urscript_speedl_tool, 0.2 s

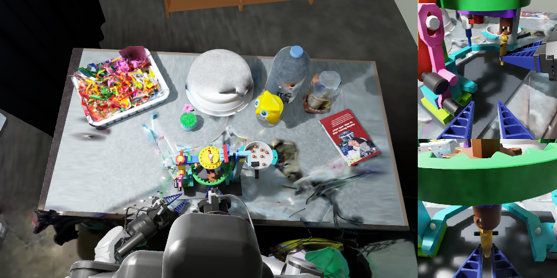R 37 1253 351, -14 35 93, 99 -1 15, 12. L -76 1249 301, 73 21 65, 67 0 -74, 29. Camera 1326, 2 91 40, 100 -2 0

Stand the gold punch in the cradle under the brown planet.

speedl(in_tool([0.020, 0.000, -0.009, 0.00, 0.00, 0.00]), a=5) # right
rq_move(255) # right
speedl(in_tool([0.000, 0.000, 0.000, 0.00, 0.00, 0.00]), a=5) # left
rq_move(181) # left
